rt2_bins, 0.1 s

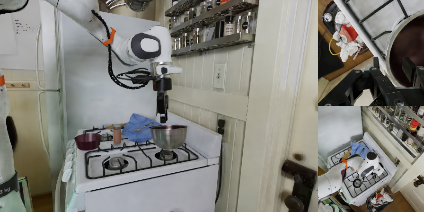R 525 -133 173, 3 -9 -100, 77 64 -3, 40. Camera 62 -640 340, 64 75 -16, 76 -65 4

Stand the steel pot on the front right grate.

0 128 127 121 127 127 128 138
